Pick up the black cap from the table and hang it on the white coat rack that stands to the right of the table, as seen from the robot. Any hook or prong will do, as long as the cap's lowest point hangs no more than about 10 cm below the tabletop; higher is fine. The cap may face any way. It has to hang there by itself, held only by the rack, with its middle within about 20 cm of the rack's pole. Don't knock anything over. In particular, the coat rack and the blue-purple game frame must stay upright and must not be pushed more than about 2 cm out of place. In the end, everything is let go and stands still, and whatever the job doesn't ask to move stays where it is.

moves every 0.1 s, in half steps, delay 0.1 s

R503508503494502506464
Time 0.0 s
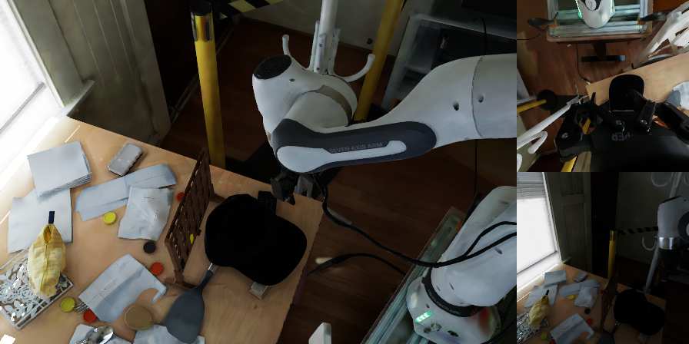C556 R522723386523597489436506424088e604615339

R505516504489504513464
R509528510479508522467
R514536514472510530476
R518538515467512537486
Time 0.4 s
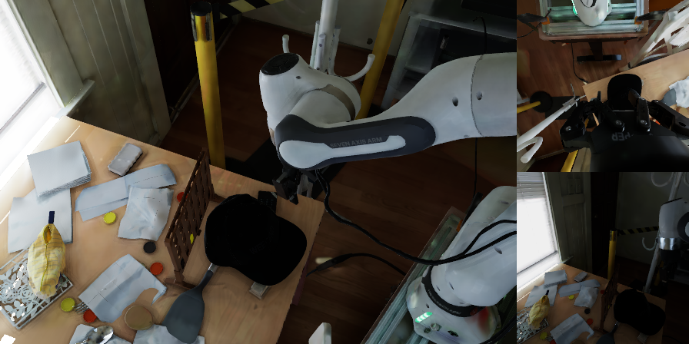C556 R522726387517597483434498425062e605615339

R520540516467512539495
R520538516466512541500
R519538513466512541500
R514538514466512541500
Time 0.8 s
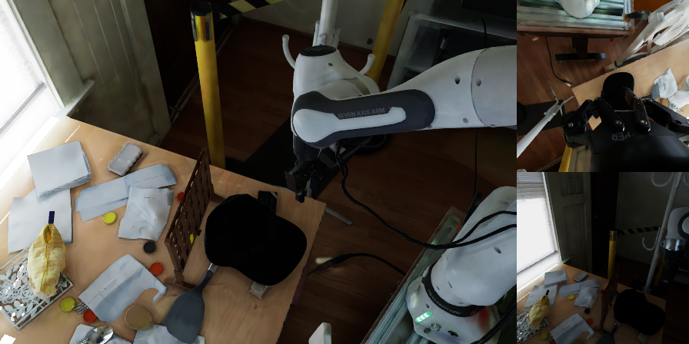C556 R525733389498594465432473432052e606615342

R514542516467512539500
R510546519467512539500
R510548520467512537500
R511548523467512537500
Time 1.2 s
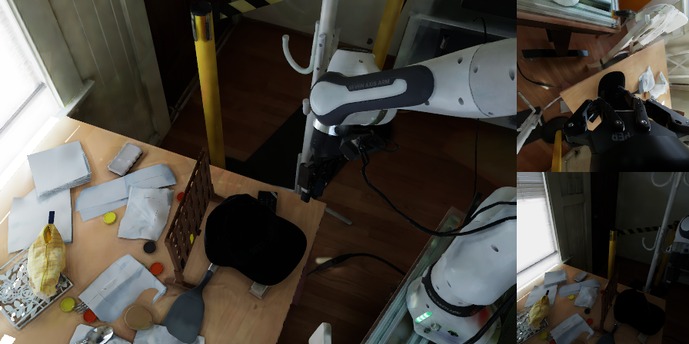C556 R528738390477584450435449443052e605615347

R511548523465512538500
R512544519463512538500
R511542521462512540500
R508540524462512540500
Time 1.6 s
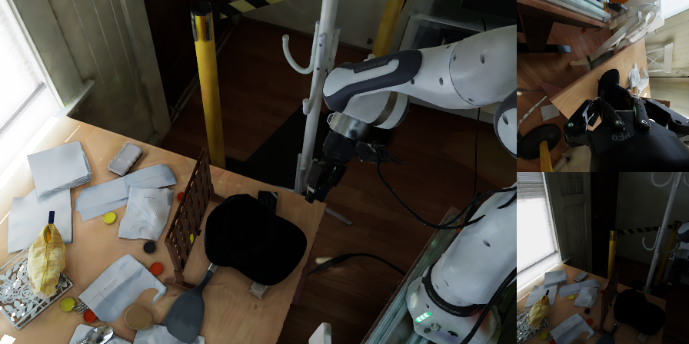C556 R530745392459569440443430458052e599617356

R506540530464510540500
R506544532464510540500
R506548532464510540500
R497556525465510538500
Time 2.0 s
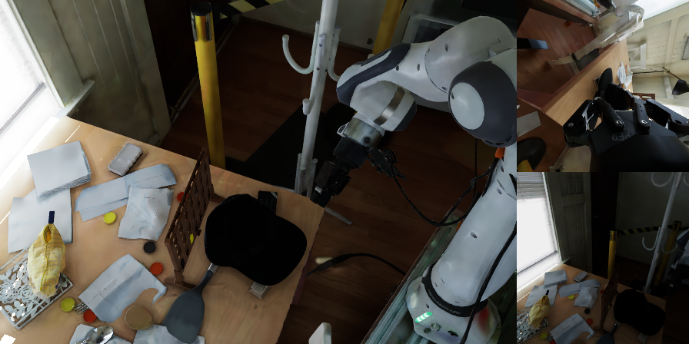C556 R532751394444549433455414475052e590622370

R493558519469508533500
R488556515475506529500
R485544512481504523500
R483534511484504520500
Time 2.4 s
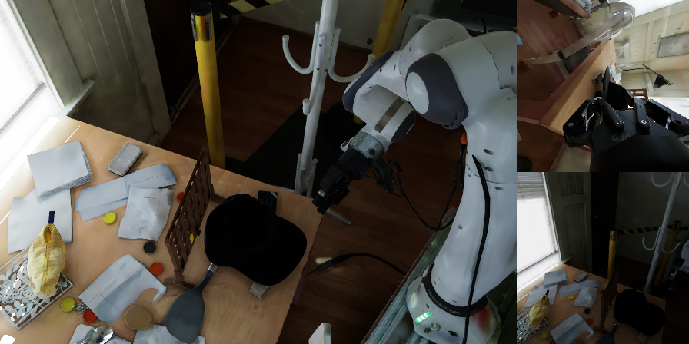C556 R533759394435531431467406489052e581632385

R484522509488504517500
R486516510490504516500
R486512510491504514500
R488510510491504514500
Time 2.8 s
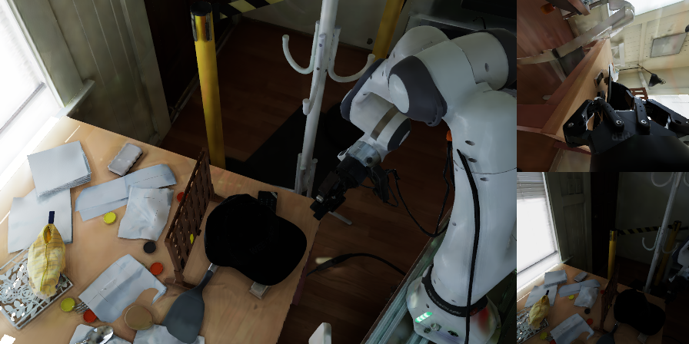C556 R532764394433524430472404494052e578639393

R488510509491504514500
R488510509491504514500
R490506509491504512500
R491502512495502509500
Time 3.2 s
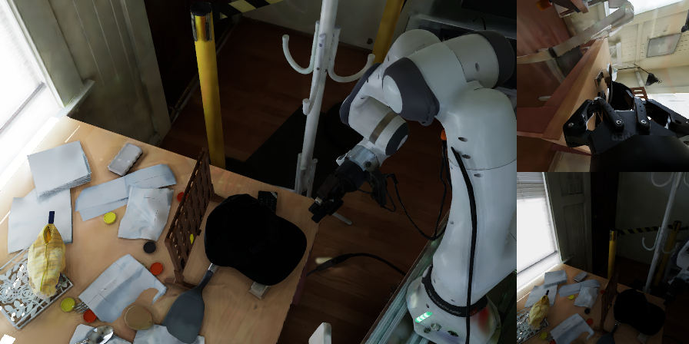C556 R531767393431520430475403497052e576642396

R493496512497502509500
R493492512497502508500
R493490512497502508500
R494490511497502508500
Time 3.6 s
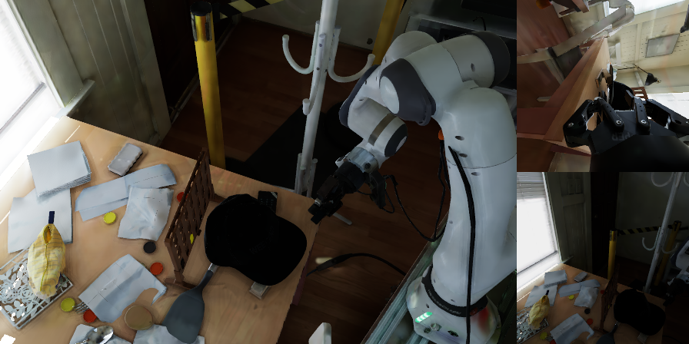C556 R531767393431518430476403498052e576644397

R495494509498502506500
R498498506
hold
hold
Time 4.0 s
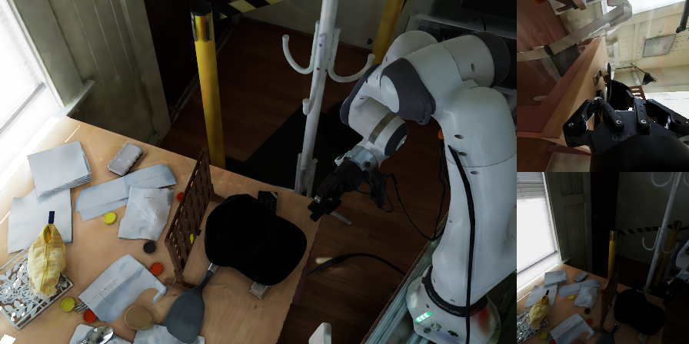C556 R530766395430516430478402499052e576644398

hold
hold
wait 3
R483502483
R465506468
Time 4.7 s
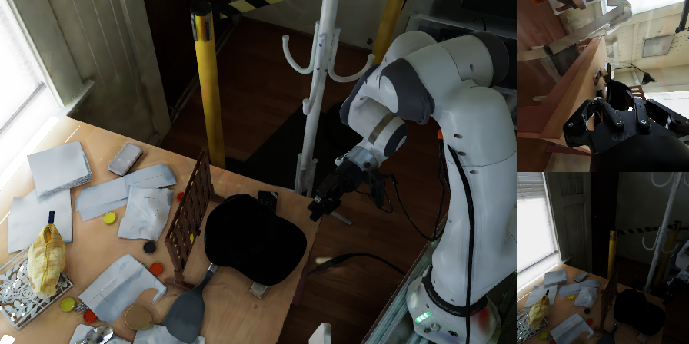C556 R530767395430515430479402499052e576645398

R453510453
R452516444
R460520447
R473520458504500495500
